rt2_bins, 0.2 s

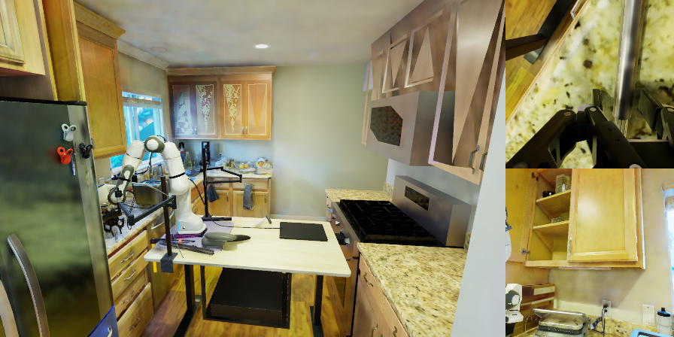R 394 184 16, -15 -10 -98, 80 57 -19, 37. Camera -694 1546 772, 12 -97 -20, -99 -12 0

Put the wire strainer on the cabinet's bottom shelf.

0 128 128 129 129 128 128 142
